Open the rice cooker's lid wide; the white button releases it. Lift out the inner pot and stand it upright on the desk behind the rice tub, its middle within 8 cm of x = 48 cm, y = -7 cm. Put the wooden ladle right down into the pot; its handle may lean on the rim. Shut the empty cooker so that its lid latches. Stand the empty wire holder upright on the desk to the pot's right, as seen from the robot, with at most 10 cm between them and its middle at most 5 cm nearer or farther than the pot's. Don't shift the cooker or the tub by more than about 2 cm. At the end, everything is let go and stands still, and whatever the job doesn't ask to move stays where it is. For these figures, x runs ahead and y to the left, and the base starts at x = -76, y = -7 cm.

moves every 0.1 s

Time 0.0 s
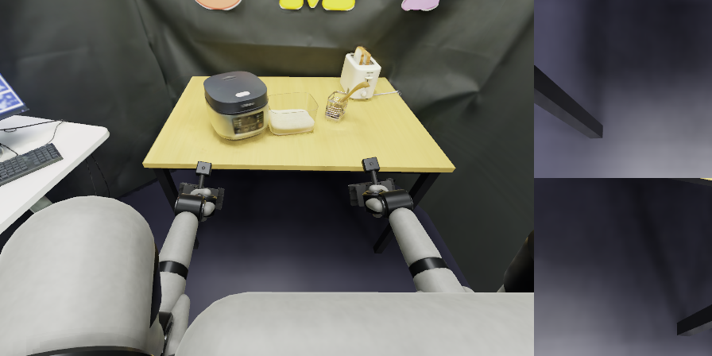C546 R585654385512565575598479503089e578602267 L447657383489566575598520497089e456603266

R498488496496494499500 L503488496496506501493
R491477493492487500500 L507478490491513501493
R491467495491484500500 L506469490490516501488
R490468495490484500500 L505470491490515501492
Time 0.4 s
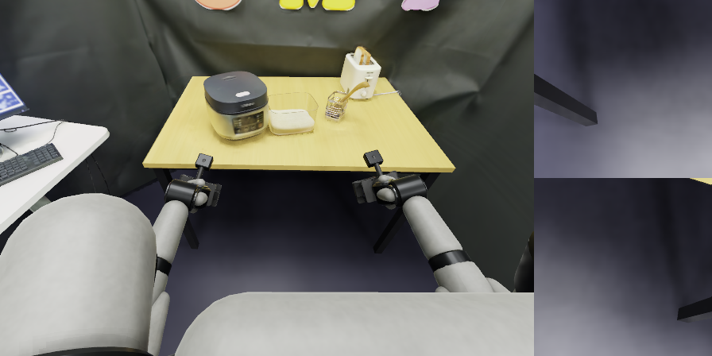C546 R585646382502574568596478520089e587598267 L450648380499573568596521479076e447599265

R488469493490483500500 L507472490490515501489
R489470492490483499500 L508472489489516501493
R491469492491484499500 L506471489489516501489
R490469493491484500500 L505469490490515502493
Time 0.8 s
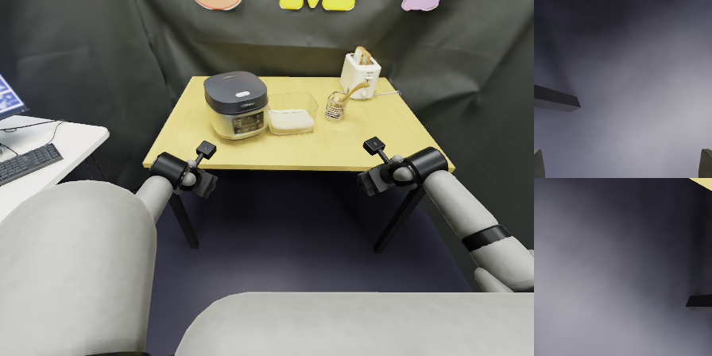C546 R582635379490583556588481544089e599587271 L453636377512583555588517455061e434588269

R490470492490484500500 L505470489490515502489
R490470491489484499500 L506471489490515501492
R492470491490484499500 L503471489490515502489
R492471491490484499500 L504471489490515502493
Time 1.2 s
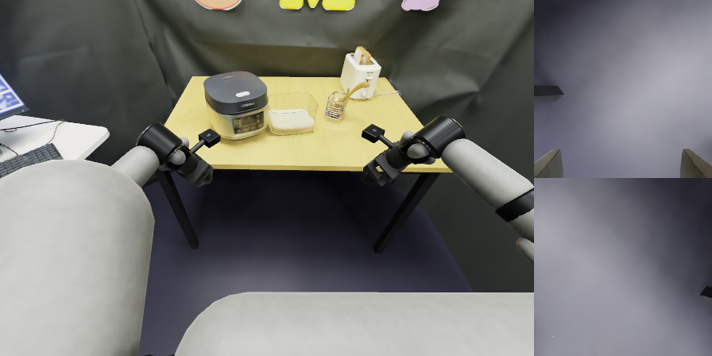C546 R579624375481590539576488564089e608571277 L456625372520590539575512435046e425572274

R494473491490484499500 L504472488489515501489
R494473492490484499500 L503472489490515501492
R496468488490486498500 L501472489491514503489
R495462485491488497500 L500472488492514504493
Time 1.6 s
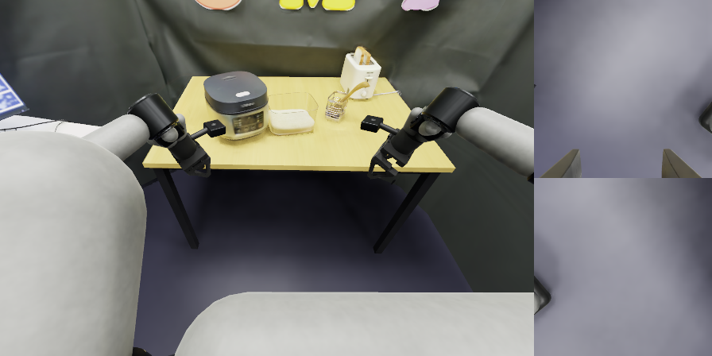C546 R577613370477595520560498580089e612554280 L460614366525595520558502418031e420555278

R496464485495492496482 L501469487495515506491
R496469484497495495482 L500468485497515508494
R495474481496496496491 L502469482498516508491
R495475481496496496500 L503470482498516508494
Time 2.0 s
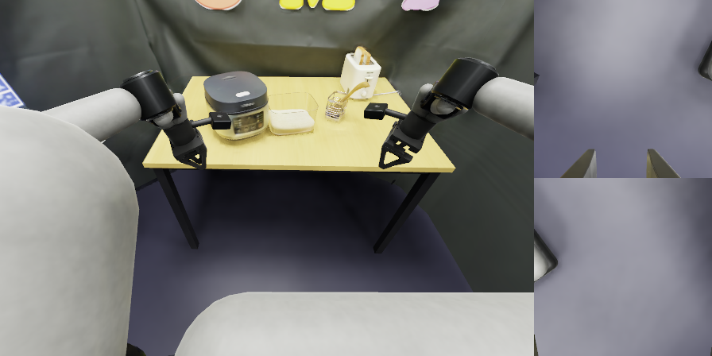C546 R577601363482598513555499584070e614542280 L461603360519598510537503407019e418541277

R496473479496496495487 L500477484498513507491
R496470477496495495487 L500482486498511506494
R497471477496495495493 L500485486498510505500
R499481485498497496500 L500491490499506503500
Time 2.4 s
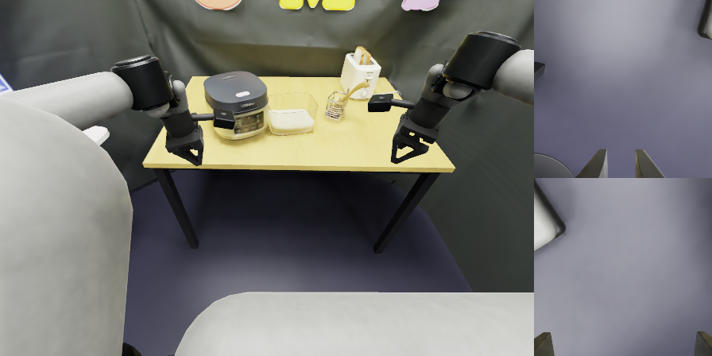C546 R576590356489599508550498586057e615532277 L461595354512599506522503403011e417533274

R497492494 L500488490499507504500
R496500497 L501487486497510505500
R495503495 L502485486498510505500
R495502496 L499490494500505503500
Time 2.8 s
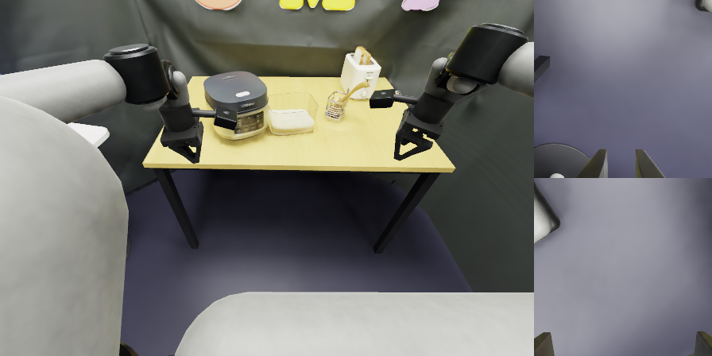C546 R577588355491599509550497586057e615530277 L462591350507600504511503401011e416528272

R495502496 L499495493498504503488
R496502497 L500495491498505503488
R498501499 L502494491498505502500e502485496
Re498494500 L500493494499504502500e503484496
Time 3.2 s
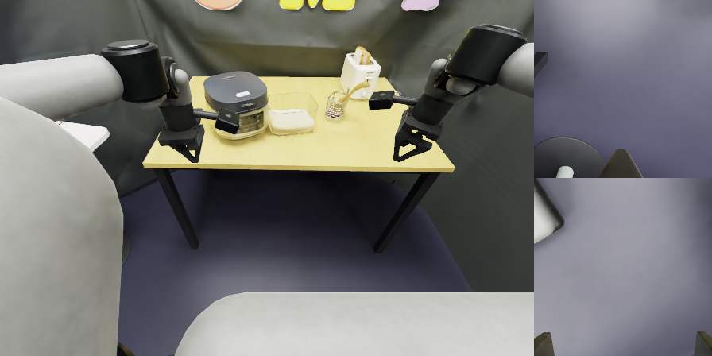C546 R576588354490599508550498587057e615530277 L462589347503600501503501400000e417525271

Re498494500 L499492497500503502500
R501498503 L499493497500503502500
R501497503 L500496494499503502500
L501497494498503501500
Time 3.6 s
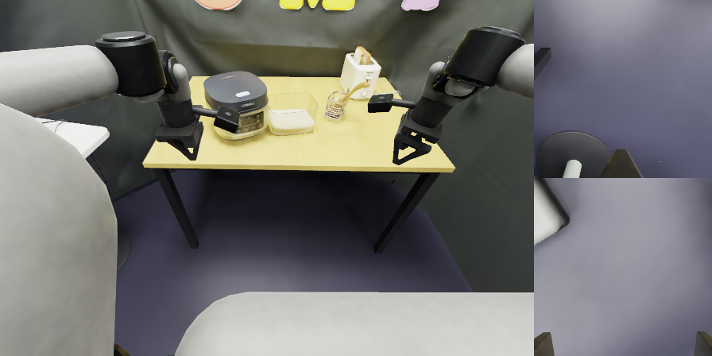C546 R576589353490599507550499587057e615529276 L462586346501600501498501400000e417521270

L500498497
Le502494499
L499501499e502495500
hold
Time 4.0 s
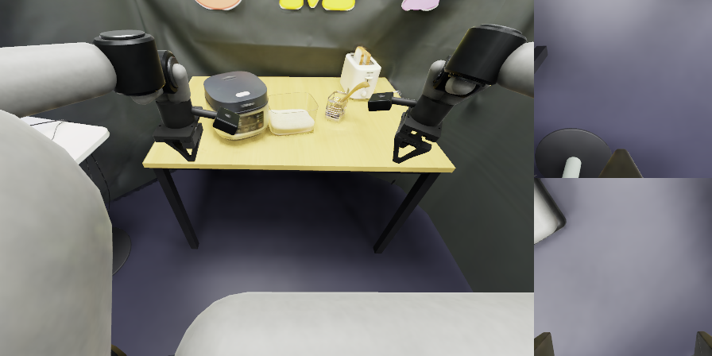C546 R576589354490599507550498587057e615528276 L461585345500600500496500400000e418520269

hold
hold
L500502498
L500501499
hold
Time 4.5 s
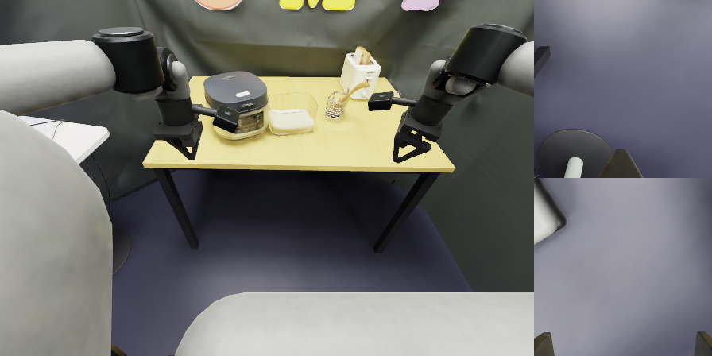C546 R576589354490599508550498587057e615528277 L461585345500600500497500400000e418520269

B505499500
B510498500
B515498500
B518497500
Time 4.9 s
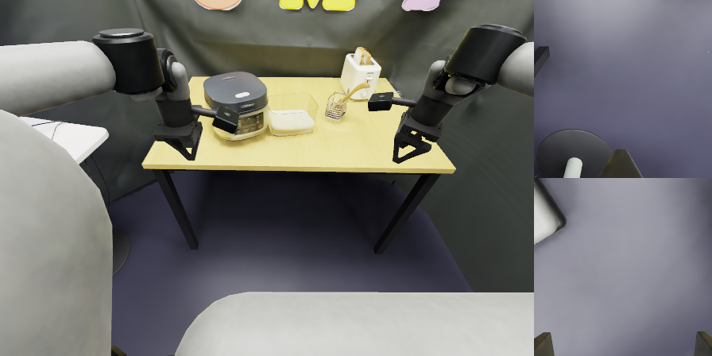C546 R576589354490599507550498587057e615528277 L461585346500600500497500400000e418520270

B519497500
B519496500
B519496500
B519496500
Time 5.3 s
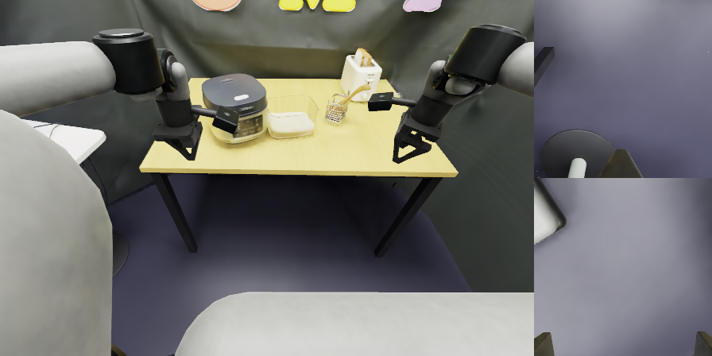C545 R575589355490599507549498587057e614528278 L460586346500600500498500400000e417520269

B519497500
B519497500
B519497500
B519496500
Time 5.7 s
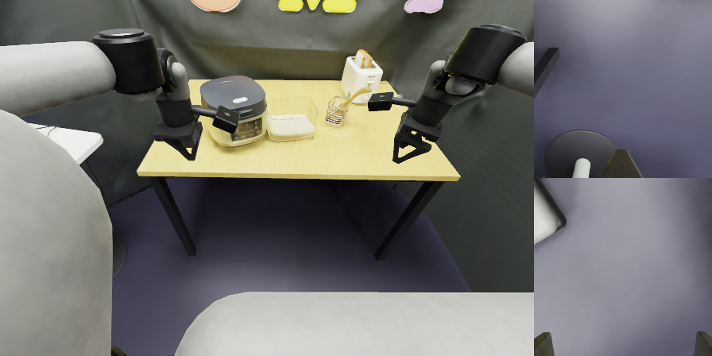C546 R571589353490599507550498587057e609528275 L456586344500600500497500400000e412520268

B519496500
B519496500
B519496500
B519497500
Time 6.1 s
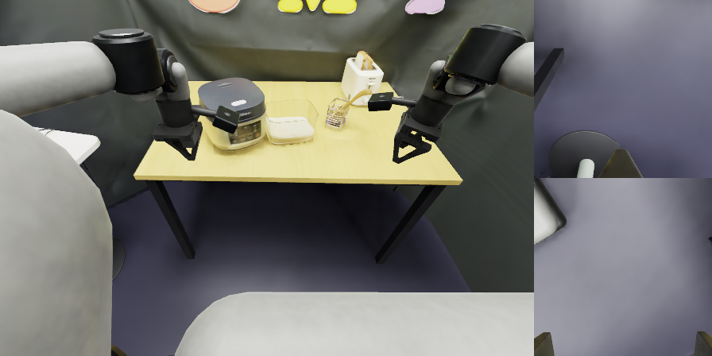C547 R575590354490599507548498588057e615529277 L460586343500600500499500400000e418520266

B519497500
B519497500
B519496500
B519496500
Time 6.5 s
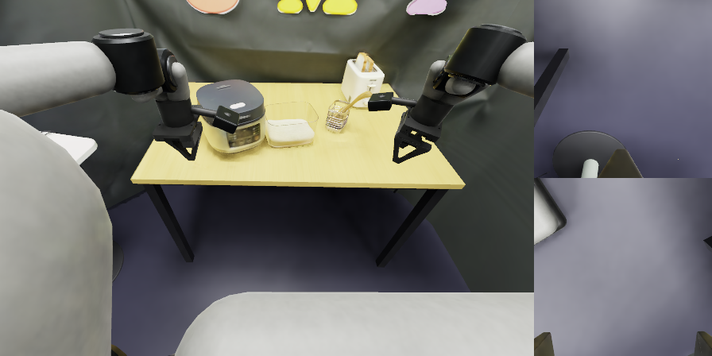C546 R578588360490599507549498587057e618527283 L463584349500600500498500400000e421518273

B519496500
B519496500
B519497500
B519497500
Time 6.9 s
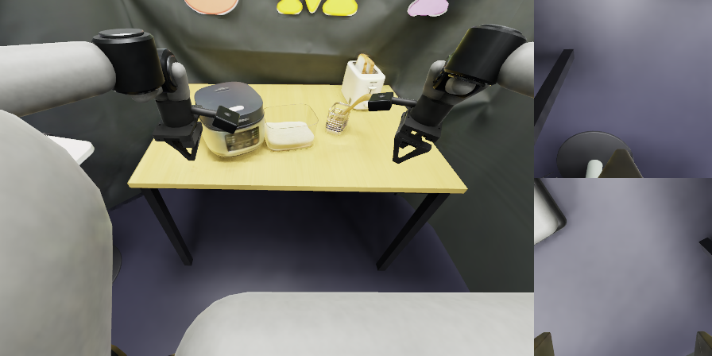C546 R577588356490599507550498587057e616528278 L462585347500600500497500400000e418519271

B519497500
B519496500
B520496500
B520496500
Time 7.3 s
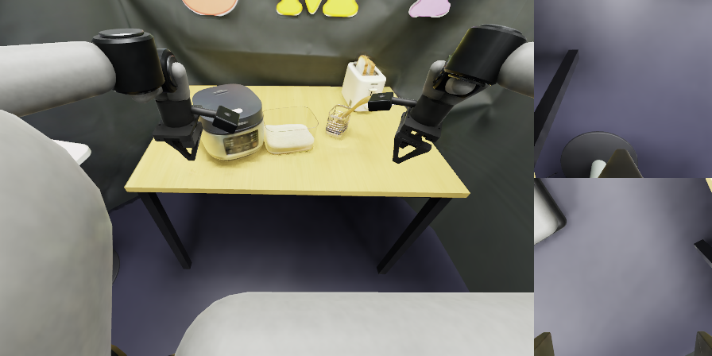C546 R575587354490599507550498587057e614526277 L460583345500600500497500400000e416518269

B519497500
B519497500
B519497500
B519496500
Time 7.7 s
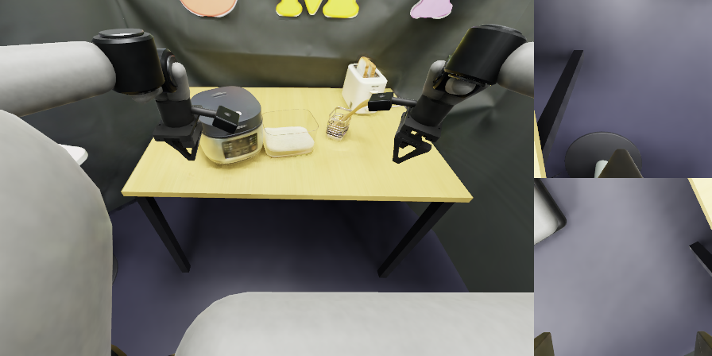C546 R574588354490599507550498587057e613527276 L460584345500600500496500400000e415518270

B519496500
B519496500
B519496500
B519497500
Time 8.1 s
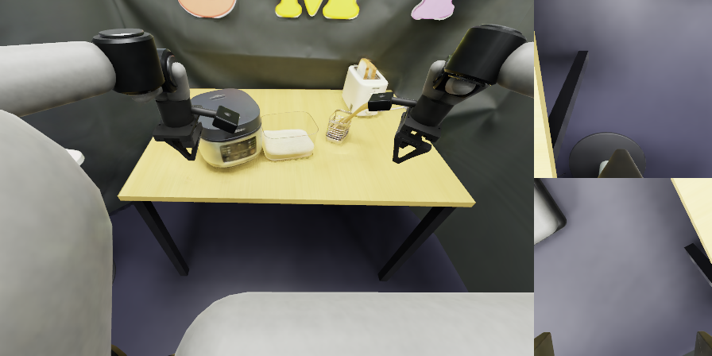C547 R576591351490599507549498587057e615531274 L462588342500600500497500400000e418522266

B519497500
B519497500
B519496500
B519496500
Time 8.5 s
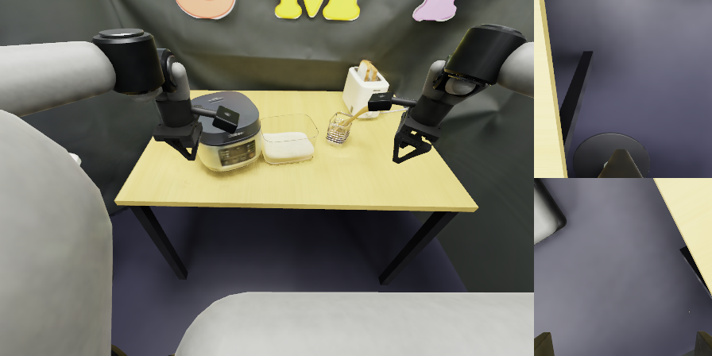C546 R575588354490599507550498587057e613528277 L460585346500600500496500400000e416519270

B519496500
B519496500
B519497500
B519497500
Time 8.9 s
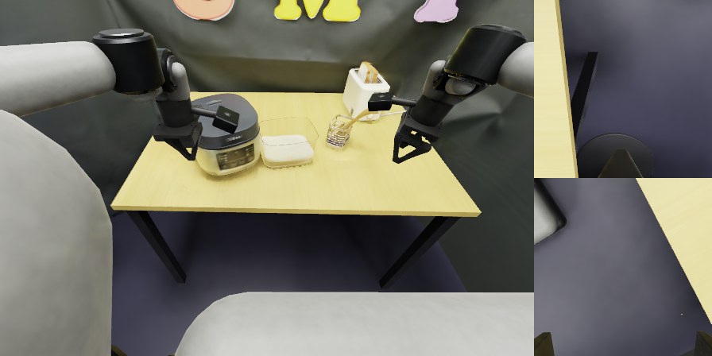C545 R574587355490599507550498587057e613527278 L460584346500600500497500400000e416518270

B519497500
B519496500
B519496500
B519496500
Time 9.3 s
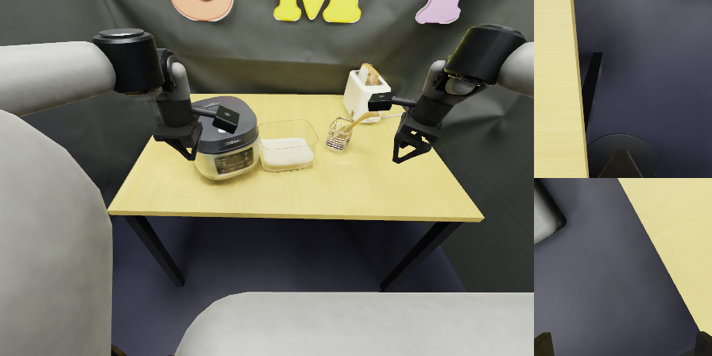C546 R572590350490599507549498587057e611529272 L457586341500600500497500400000e414520265

B519497499
B519497500
B519497500
B519496500
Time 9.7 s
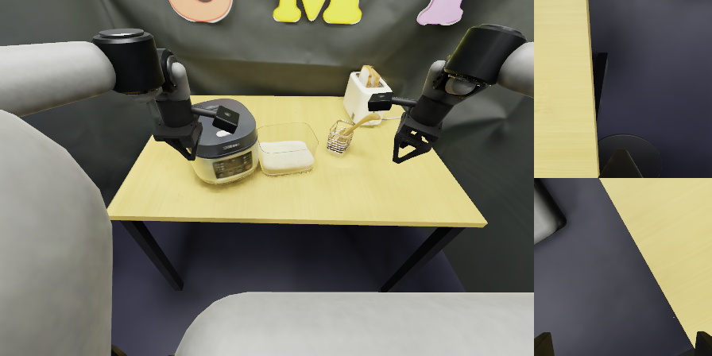C546 R572593354490599507550498587057e611533277 L457590345500600500497500400000e414524269

B520496500
B520496500
B519496500
B519497500
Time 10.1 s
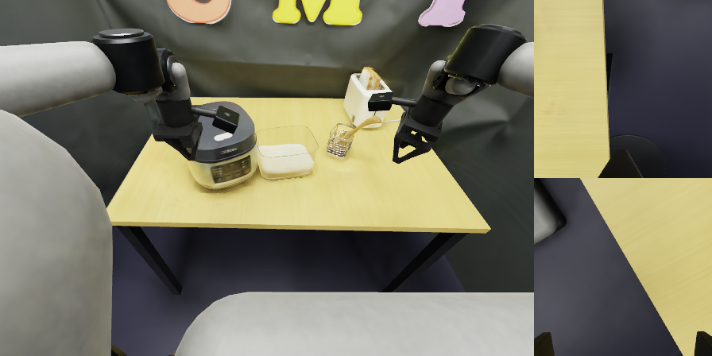C546 R574589355490599507550498587057e613528277 L460585346500600500496500400000e415519271

B519497500
B519497500
B519496500
B519496500
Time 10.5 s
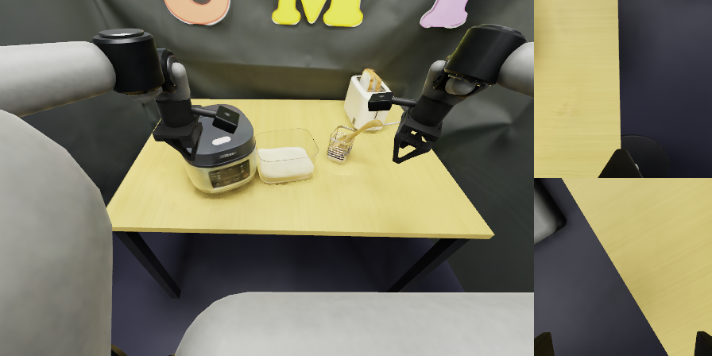C547 R575589353490599507549498587057e614528276 L461585344500600500497500400000e417519268

B519496500
B519497500
B519497500
B519497500
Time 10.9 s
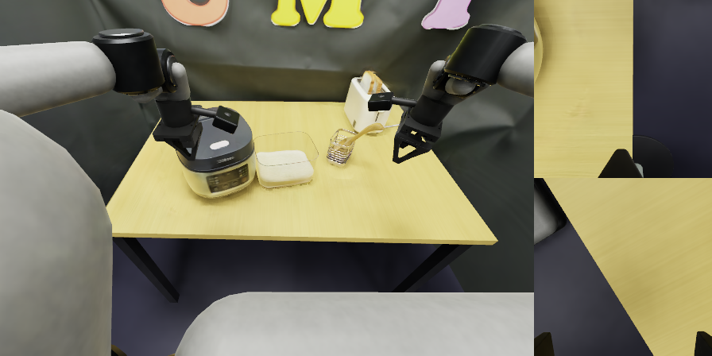C546 R579589351490599507550498587057e618529274 L464586342500600500497500400000e421520266

B519496500
B519496500
B519496500
B519496500
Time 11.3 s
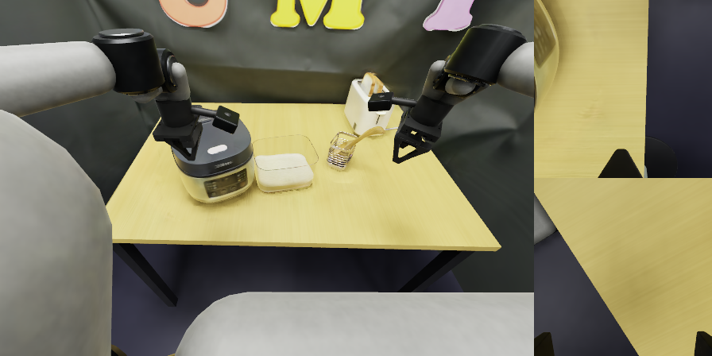C546 R572589350490599507550498586057e611528273 L458585343500600500496500400000e413519267

B519497500
B519497500
B519497500
B519496500
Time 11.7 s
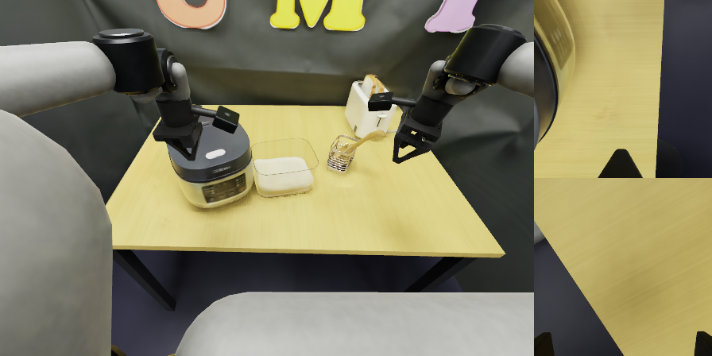C547 R573586352490599507549498587057e612526274 L459583342500600500497500400000e415517266

B519496500
B519496500
B520497500
B520497500
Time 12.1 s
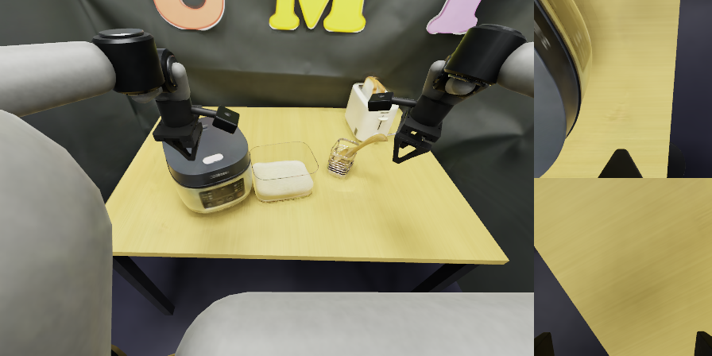C546 R575586358490599507550498587057e614525281 L460582349500600500497500400000e417516273

B519497500
B519496500
B519496500
B519496500
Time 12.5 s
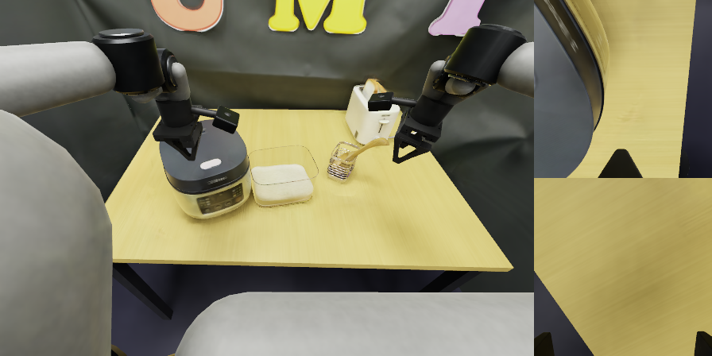C546 R573592353490599507550498586057e611532275 L458589345500600500496500400000e414523269

B519496500
B519497500
B519497500
B519497500
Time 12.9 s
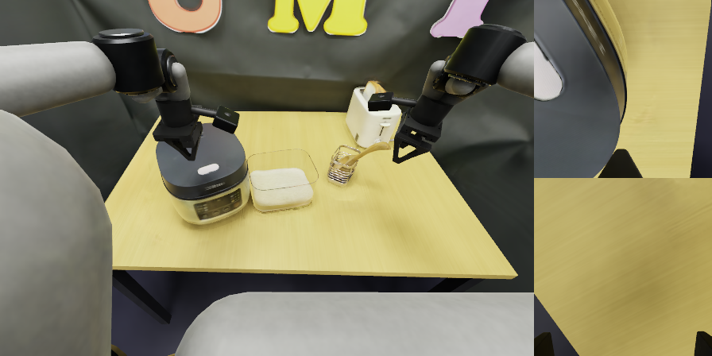C546 R576588351490599507550498586057e615527273 L462584343500600500496500400000e417519267

B519496500
B519496500
B519496500
B519497500
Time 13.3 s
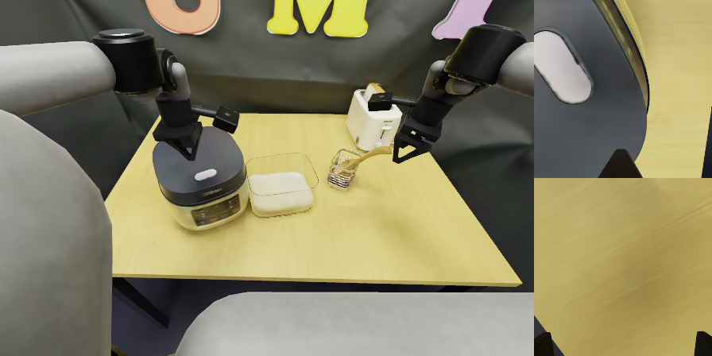C546 R573587355490599507550498587057e612526277 L458583346500600500497500400000e415517270

B519497500
B519497500
B519496500
B520496500
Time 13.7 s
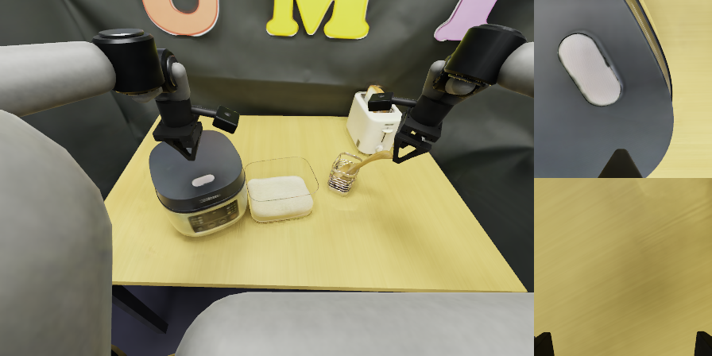C546 R573587357490599507550498587057e612527280 L458584348500600500497500400000e414518272

B519496500
B520496500
B514497500
B509498500
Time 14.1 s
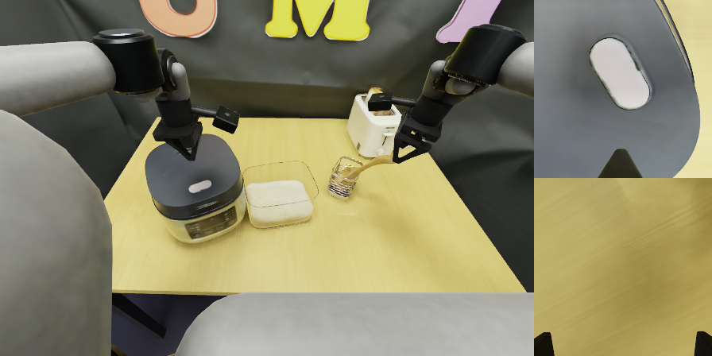C546 R576588355490599507549498587057e615528277 L462585346500600500497500400000e418519269

hold
hold
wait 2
L501515499
L501530499
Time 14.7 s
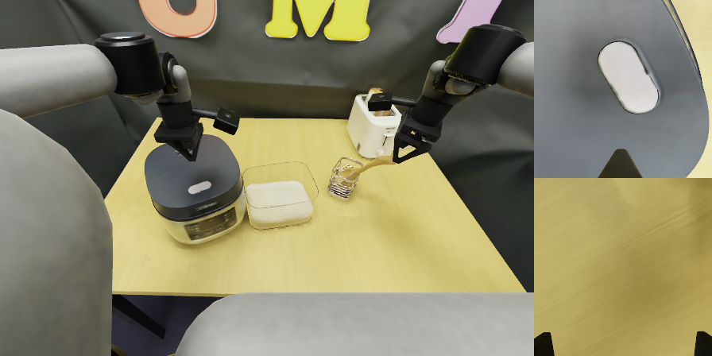C546 R573591350490599507550498587057e611531273 L458588342500600501496501400000e414522266

L501536497499501500500
L499526498
L499518501
L500516502
